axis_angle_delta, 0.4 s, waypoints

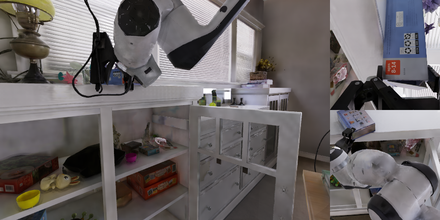R 678 132 28, 78 -59 -21, 11 -19 98, 63. Camera 210 538 -28, 59 -80 -11, -81 -59 -1

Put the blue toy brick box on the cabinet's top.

position: -0.3 0.0 0.0; rotation: -0.65 0.72 0.26 0.6; gripper: 8.7
